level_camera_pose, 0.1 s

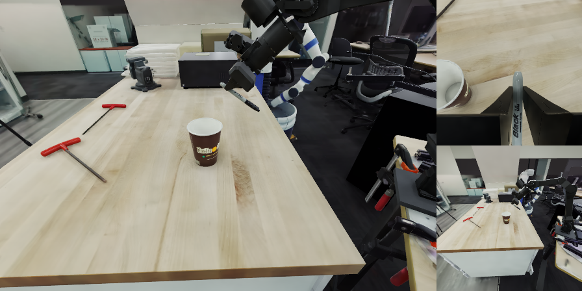R 28 164 534, -64 73 24, 26 -8 96, 8. Camera 334, -1 56 83, 100 1 0
R507541383436573524526492596008

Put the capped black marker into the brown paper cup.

R500531375419552525526494596000
